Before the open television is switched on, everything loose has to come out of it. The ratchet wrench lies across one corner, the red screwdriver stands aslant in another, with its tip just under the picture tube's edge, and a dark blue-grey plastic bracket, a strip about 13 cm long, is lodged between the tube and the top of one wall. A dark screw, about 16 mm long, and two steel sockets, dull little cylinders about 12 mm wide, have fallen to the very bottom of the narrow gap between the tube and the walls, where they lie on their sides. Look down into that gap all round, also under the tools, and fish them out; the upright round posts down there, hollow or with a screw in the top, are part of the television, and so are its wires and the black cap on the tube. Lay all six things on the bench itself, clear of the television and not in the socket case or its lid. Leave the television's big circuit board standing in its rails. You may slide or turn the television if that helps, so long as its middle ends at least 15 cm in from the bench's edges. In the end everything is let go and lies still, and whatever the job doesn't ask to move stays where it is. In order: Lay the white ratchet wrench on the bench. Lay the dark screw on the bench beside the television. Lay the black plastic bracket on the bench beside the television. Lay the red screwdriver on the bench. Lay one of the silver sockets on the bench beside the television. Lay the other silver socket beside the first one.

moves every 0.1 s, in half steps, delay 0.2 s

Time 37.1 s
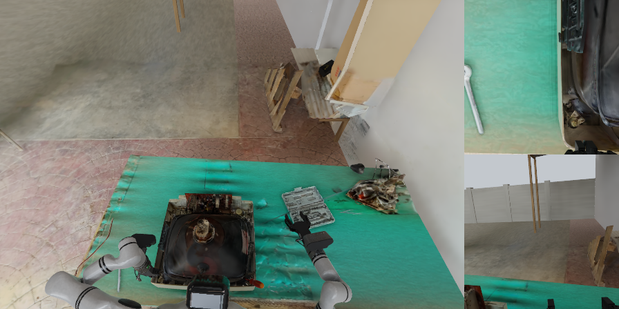C549 R572738368478528594598503522062e569754262 L414790317501600500600499495006e373716288

L463526501
L460546507
L453554504
L475532502
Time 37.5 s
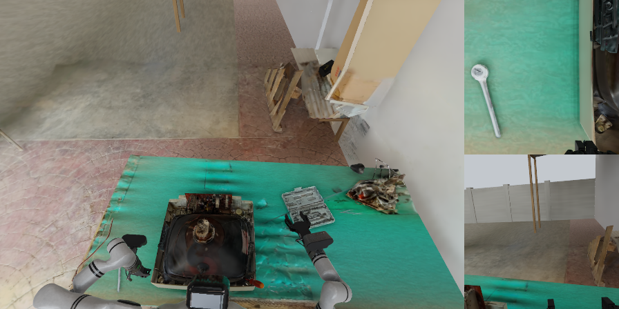C549 R572738368478528594598503522062e569754262 L405796318500600500600500496006e371716280

L480536500
L473554505
L467564504
L483538503e510526488
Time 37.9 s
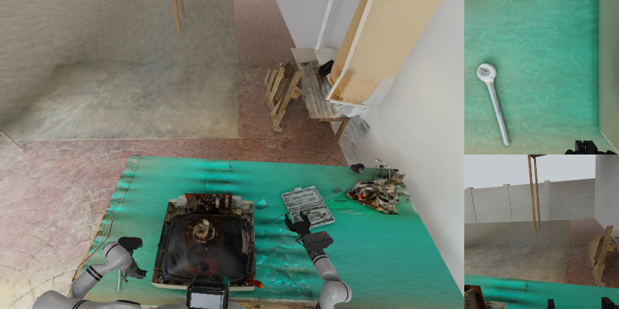C549 R572738368478528594598503522062e569754262 L398805319500600500600500496006e371719275

L487538502e512528490
L486550501
L486550501
L493530503
